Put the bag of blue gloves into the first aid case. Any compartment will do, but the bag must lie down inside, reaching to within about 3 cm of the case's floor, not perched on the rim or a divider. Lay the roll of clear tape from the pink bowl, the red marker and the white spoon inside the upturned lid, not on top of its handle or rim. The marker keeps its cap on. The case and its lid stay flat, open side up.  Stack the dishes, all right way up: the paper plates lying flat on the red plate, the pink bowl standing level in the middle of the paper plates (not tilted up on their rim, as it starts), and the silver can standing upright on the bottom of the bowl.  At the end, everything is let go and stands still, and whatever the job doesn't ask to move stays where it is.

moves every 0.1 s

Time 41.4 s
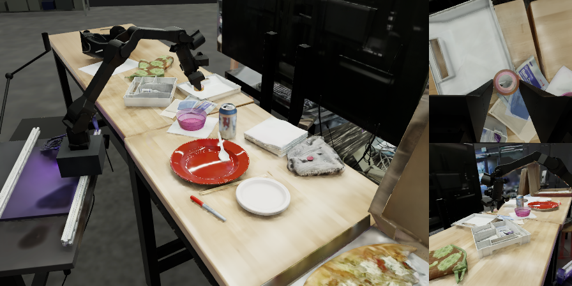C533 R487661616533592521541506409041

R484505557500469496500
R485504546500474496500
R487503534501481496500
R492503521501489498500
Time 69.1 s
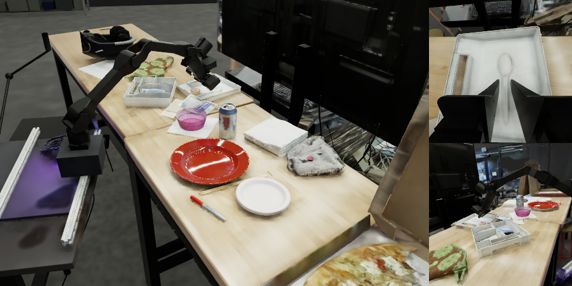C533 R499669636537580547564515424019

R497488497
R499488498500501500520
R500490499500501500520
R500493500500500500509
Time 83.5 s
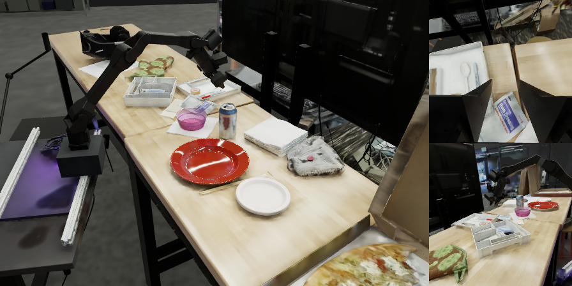C533 R513651598549581531538512408045

R520456409508528503500
R507461414508527503500
R496460409509528503500
R497462413508527501500
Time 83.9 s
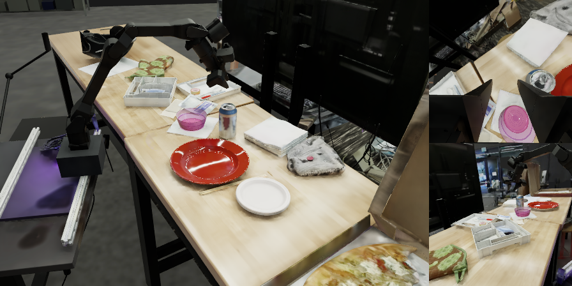C533 R516633558557580518496524403045

R498482462503512500500
R497499498
R499501502
hold
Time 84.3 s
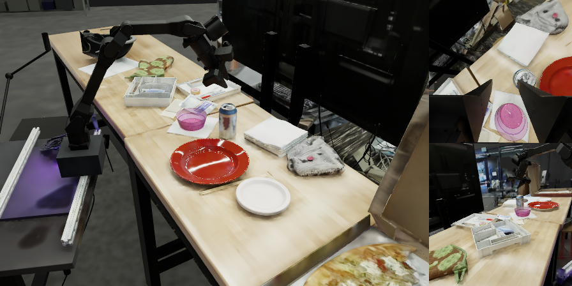C533 R515631554557581516491525404045

hold
hold
R504502493501503499500
R513509474503510500500
R524519444506520500500
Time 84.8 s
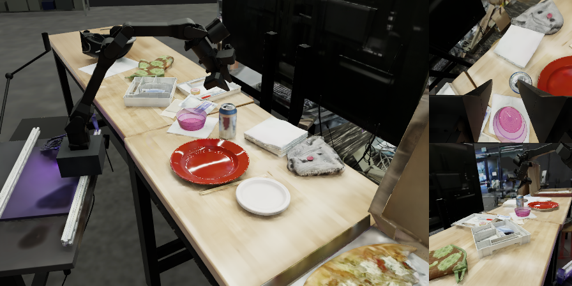C533 R519633547559580513483528406045

R531527414509529500500
R530534392511535500500
R522539376512539499500
R509542367512541497500
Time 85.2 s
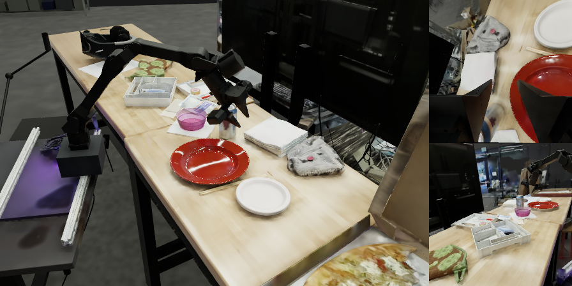C533 R528647502561579494441541430045

R495542367512540496500
R483540376511537496500
R476534394509532496500
R477526420507525496500
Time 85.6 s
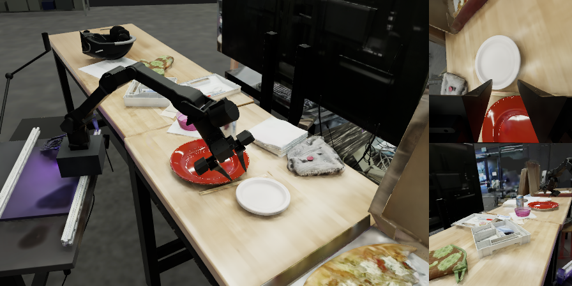C533 R519663456557578474418551473045

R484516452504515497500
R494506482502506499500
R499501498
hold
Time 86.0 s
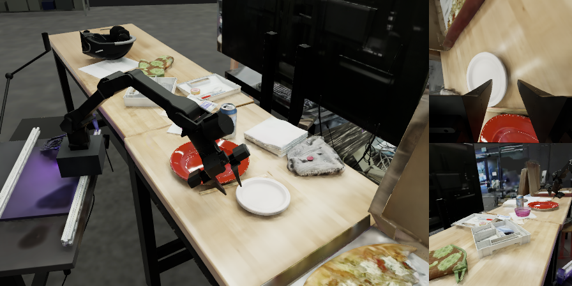C533 R516666448556578471417553482045

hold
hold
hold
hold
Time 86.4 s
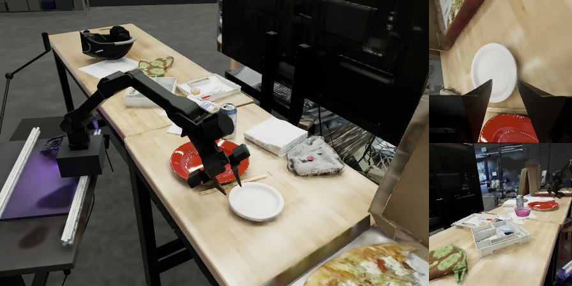C533 R516666448556578471417553482045

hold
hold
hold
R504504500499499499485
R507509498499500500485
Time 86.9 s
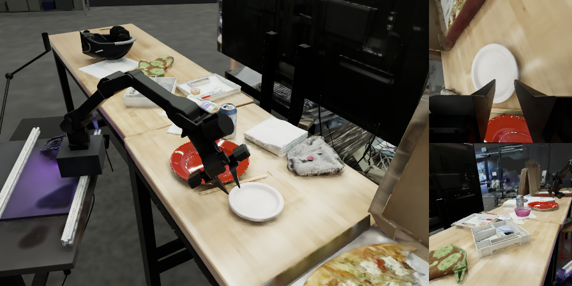C533 R517667448557577471418554481029

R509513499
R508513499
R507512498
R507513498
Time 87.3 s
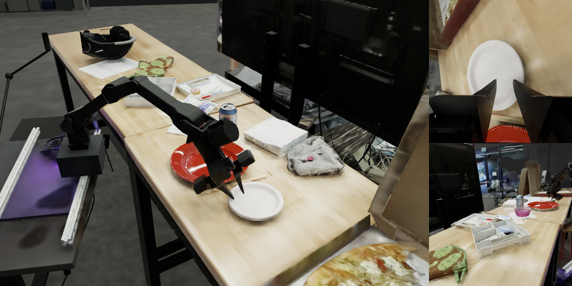C533 R520671447557577471418553481029

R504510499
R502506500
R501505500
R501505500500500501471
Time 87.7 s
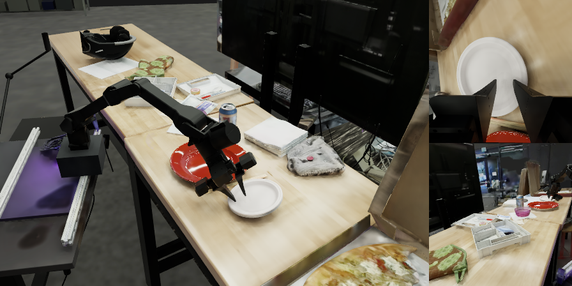C533 R521672447557577470418554481029

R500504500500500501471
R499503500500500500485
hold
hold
